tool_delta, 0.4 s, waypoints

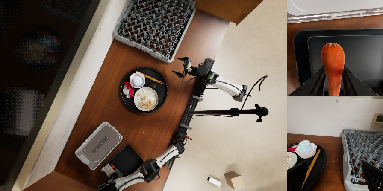R 222 1325 337, -93 12 35, 35 -5 94, 94. L -210 1437 -393, -15 96 24, 76 -5 65, 29. Camera 1511, 0 100 9, 100 0 0

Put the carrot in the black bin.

R500500500 L493483526503506502490
